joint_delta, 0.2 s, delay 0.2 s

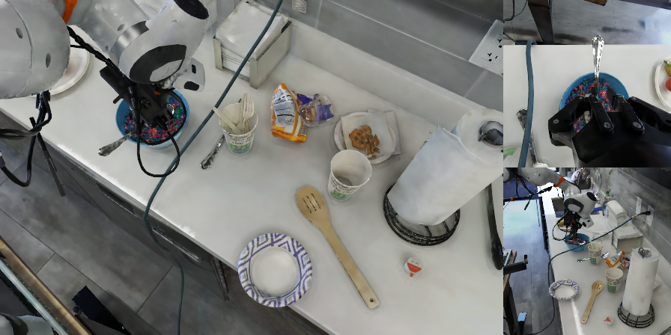R joints -4 19 12 -113 18 112 -2, 503 145 91, -37 29 -88, 6 95 29, 28. Camera 269 -390 862, 35 30 -89, 64 -77 0

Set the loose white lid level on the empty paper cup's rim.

R564578502663401505527558
